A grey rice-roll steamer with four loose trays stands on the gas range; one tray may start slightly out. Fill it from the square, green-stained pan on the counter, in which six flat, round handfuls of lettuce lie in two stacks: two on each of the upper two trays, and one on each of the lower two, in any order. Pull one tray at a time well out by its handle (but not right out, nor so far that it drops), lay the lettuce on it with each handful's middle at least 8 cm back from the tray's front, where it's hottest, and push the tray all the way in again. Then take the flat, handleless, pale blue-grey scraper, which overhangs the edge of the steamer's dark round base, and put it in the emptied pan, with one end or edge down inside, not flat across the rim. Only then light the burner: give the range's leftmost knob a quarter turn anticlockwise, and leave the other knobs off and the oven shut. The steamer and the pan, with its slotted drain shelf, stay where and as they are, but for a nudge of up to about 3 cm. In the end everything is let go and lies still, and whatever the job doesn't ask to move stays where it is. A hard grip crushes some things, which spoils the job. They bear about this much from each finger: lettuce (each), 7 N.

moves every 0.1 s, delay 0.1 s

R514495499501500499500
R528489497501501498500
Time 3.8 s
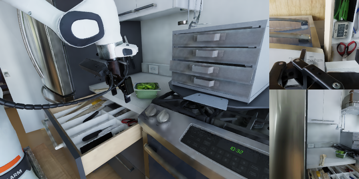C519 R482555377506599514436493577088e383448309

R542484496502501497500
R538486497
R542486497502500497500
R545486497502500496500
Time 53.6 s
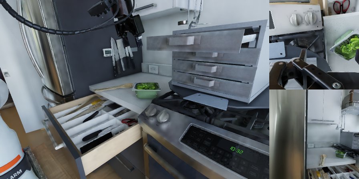C519 R497508395522596517446497584088e381446320

R487524526495509504500
R492521520495508503500
R497523522495508503500
R501525524496509502500
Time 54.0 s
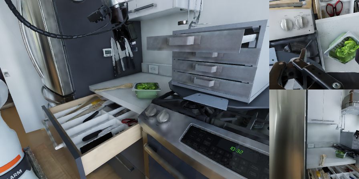C519 R492513404519597514450497587088e383446323

R503528529496510502500
R505524523496509501500
R509526524497509500500
R513528525497510499500
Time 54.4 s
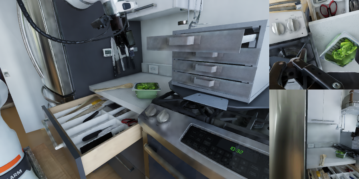C519 R490519414517598512455497589088e389445328

R514532529497511499500
R513527522497509499500
R515529523498509499500
R517530524498510499500
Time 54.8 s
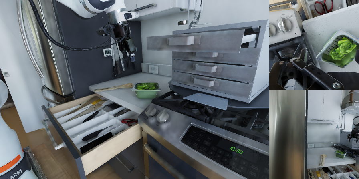C519 R492526423517598510461498592088e396445334

R519533527498511498500
R516528521498509498500
R516529523498509498500
R517530525499510498500
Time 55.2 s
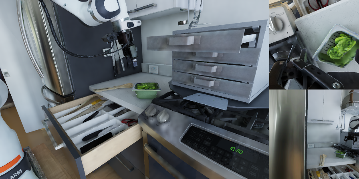C519 R495533431518598508468498595088e404446339

R518533529499511497500
R515528522499509497500
R515530524499509497500
R516530526499510496500
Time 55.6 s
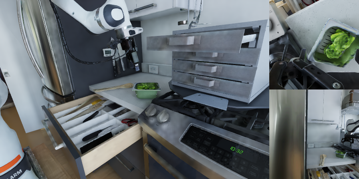C519 R498539439520598507475498597088e411447344

R516531529499511496500
R514528524499510497500
R513527522500509497500
R513523519500508496500
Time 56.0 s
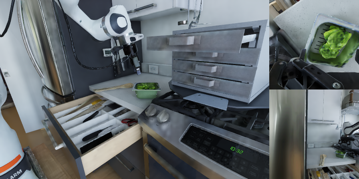C519 R501546447523597505482499598088e418450350

R512520516499508496500
R510518513499507496500
R509516510499506497500
R509515507499505497500
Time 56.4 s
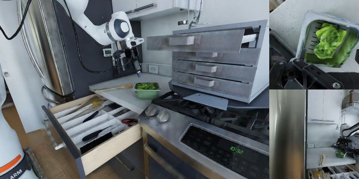C519 R503551453525597504488499599088e424453354

R509513505499505497500
R508512504499505497500
R508512503499504497500
R507512503499504497500
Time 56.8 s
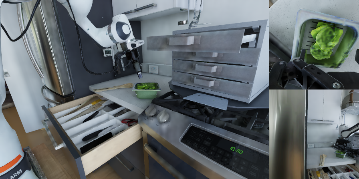C519 R504553456526596504491498600088e426455357

R507511501499504497500
R506509499499503497500
R505508497498502497500
R505506496498502498500
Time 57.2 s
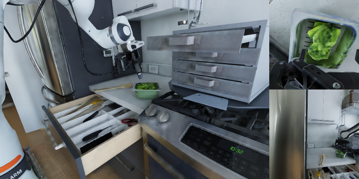C519 R505555457527596504492498600088e427456358

R504506495499502498500
R504506494499502498500
R503506495
R501505496
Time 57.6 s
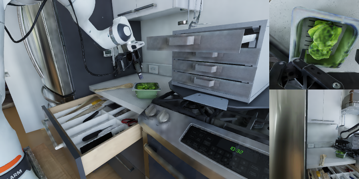C519 R506555457528596503494499600088e427456358

R499503498
R499501498
R499500498
R499500498
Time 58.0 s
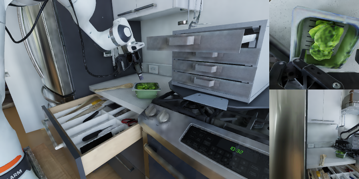C519 R506556457529596502494499600088e428457359

R499499498
R499498498
R499498498
R499498498
R499498498
R499498498
R499498499
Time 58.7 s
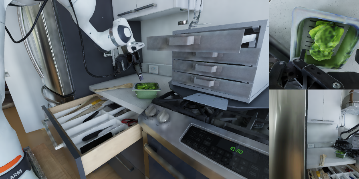C519 R506557456529596502494499600088e428457358

hold
hold
hold
hold
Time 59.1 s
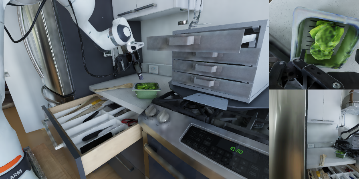C519 R506556456529596502494499600088e427456358

hold
R501509500500500500494
R502516500500500500494
R502521501500500500495
R503523502
R503521504
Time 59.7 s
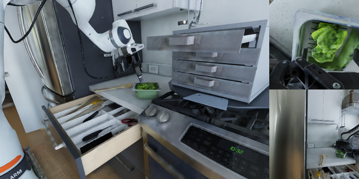C519 R505559455529596502494500600082e427456358

R503519506
R503516506
R503515506
R503514506
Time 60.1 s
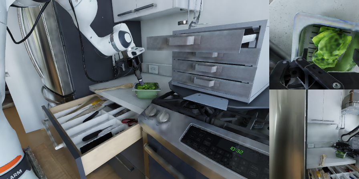C519 R506564455529596502494500600082e429457359

R503514506
R503511506
R503509506
R503506506
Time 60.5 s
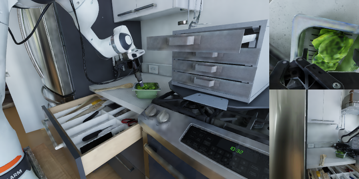C519 R506566455529596502494500600082e429458360

R502505506
R502505506
R502505506
R503504505
R503503504
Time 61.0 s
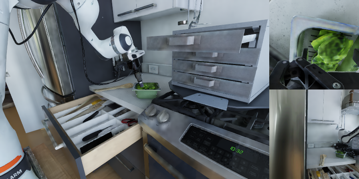C519 R506567455529596502494500600082e430458360

R503501504
R503499503
R502499503
hold
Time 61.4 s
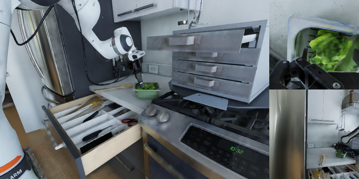C519 R506568456529596503494499600082e431459361

hold
hold
R499500498
R499500498
R499500498
R499500498
R499500498
R499500498
R499500498
R499500498
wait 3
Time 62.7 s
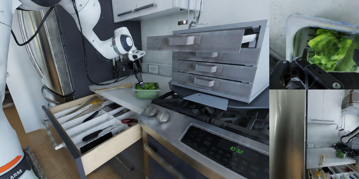C519 R507568456529596502494499600082e431459361

R499499499500499500468
R499499499500499500468
R499499499500499500471
R499498499500499500480
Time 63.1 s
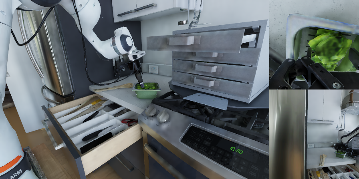C519 R507568456529596502494499600065e431459361

R499498499500499500490
R499498499
R500474499
R500450499
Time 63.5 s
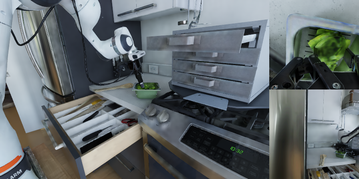C519 R507567456529596502493500600050e430459360

R499453499
R497465500
R495484501
R496498502
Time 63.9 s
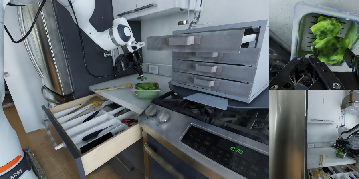C519 R507555456531595502493500600050e427456358

R496504502500500503500
R498503502
R499503503
R501501503
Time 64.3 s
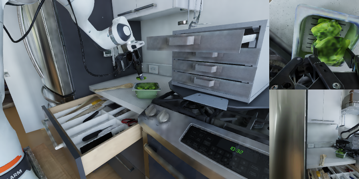C519 R506555455529596502493500600050e427456358

R502500503
R502499502
R502499502
R502499501
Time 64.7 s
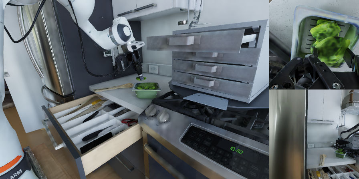C519 R506555456529596502493500600050e427456358

hold
hold
hold
hold
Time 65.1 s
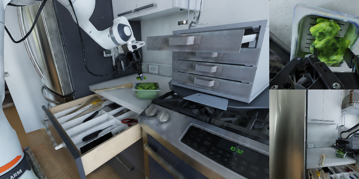C519 R506555456529596502493500600050e427456358

hold
R501479489500499500500
R502458477500497499500
R503438467500495498500
R502426459500495497500
R498422454500494497500
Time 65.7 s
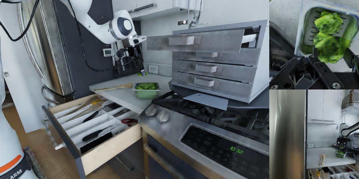C519 R509545452528596503490500599050e424454355

R495425453500494497500
R495429451500494498500
R496433451500495498500
R500436449500495497500
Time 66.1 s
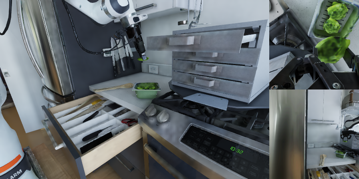C519 R510519440530595506483499598050e413448345

R504437448500495497500
R511442445500494497500
R517445443501494498500
R521457447501494498500
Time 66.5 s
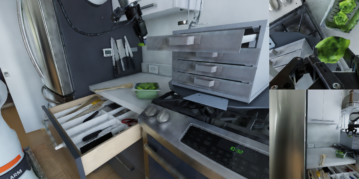C519 R513500426532595508476500597050e405445338

R523468452501495498500
R524476457500496499500
R517485470
R520489470501498499500
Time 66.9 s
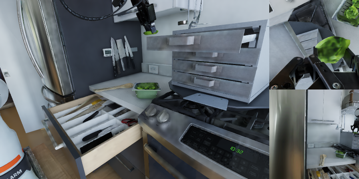C519 R519492414532594510471500596050e403445335

R523491469501497499500
R528491463501497498500
R524492469
R526494470501498498500
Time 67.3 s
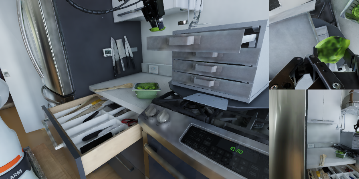C519 R525490405532594510468500595050e404445334

R528497471502497498500
R534499467502497498500
R531500473502498498500
R534500473502498497500
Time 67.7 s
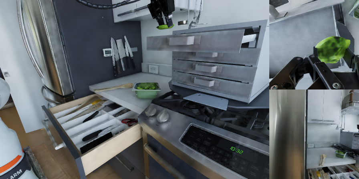C519 R533489394531594512464500593050e406445333

R536501473502498497500
R539501469502498497500
R533500474501499497500
R535503474501498497500
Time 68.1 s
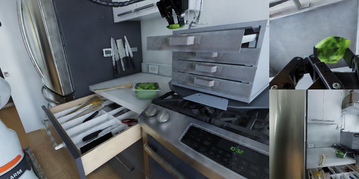C519 R540490387531594513462500592050e409445333

R537505474501498497500
R539507472502498497500
R535506476502499497500
R531510482501499497500
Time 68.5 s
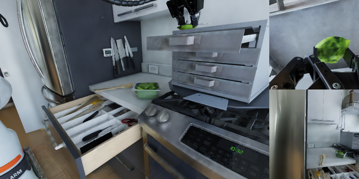C519 R548492379531594515459499591050e413446333

R526513489501500497500
R522514493501501497500
R520514494501501497500
R517512493501501497500
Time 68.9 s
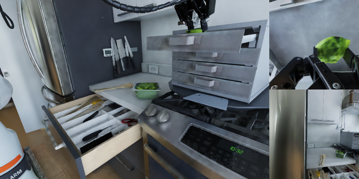C519 R554497376531594516457499590050e417447334

R515509492501501497500
R513507492501502497500
R512507492501502497500
R512507493501502497500
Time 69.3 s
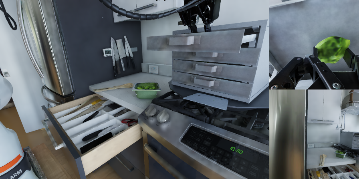C519 R556500375531594516457499590050e419447334

R512508493501501497500
R510506493501501497500
R508504493501501497500
R507502494501502497500
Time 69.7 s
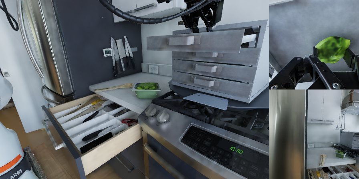C519 R558502375531594516457499590050e420448335

R506501495501502497500
R505500495501502497500
R505500495501502498500
R503501495
